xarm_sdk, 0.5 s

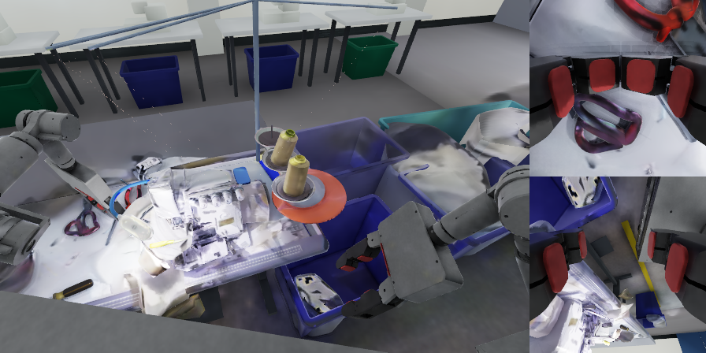R 432 -180 86, -2 37 -93, -100 -4 1, 106. L 635 665 -10, 14 7 -99, -38 -92 -12, 0. Base. Head 8 45. Camera 134 7 774, 70 9 -71, 14 -99 1
right.set_servo_cartesian([432.4, -180.4, 85.8, 179.5, 21.9, -87.6])
right.set_gripper_position(849)
left.set_servo_cartesian([634.7, 665.1, -10.1, -173.3, -5.8, -23.3])
left.set_gripper_position(0)
base.move(0.0, 0.0, 0.0)
head.move(8.1, 44.9)

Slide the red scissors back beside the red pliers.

right.set_servo_cartesian([432.5, -180.3, 85.9, 179.5, 21.9, -87.6])
right.set_gripper_position(848)
left.set_servo_cartesian([642.2, 668.4, 39.4, -172.1, -6.1, -24.1])
head.move(8.0, 44.9)
